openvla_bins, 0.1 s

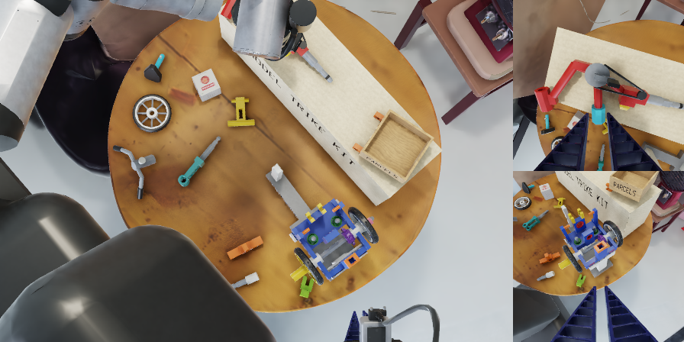R 167 235 1069, -6 -57 82, 100 -6 3, 13. L 21 -244 1160, 7 -14 99, 86 51 1, 26. Camera 1312, 0 -16 -99

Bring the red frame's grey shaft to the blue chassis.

128 128 128 128 128 128 33 129 127 133 129 129 128 51
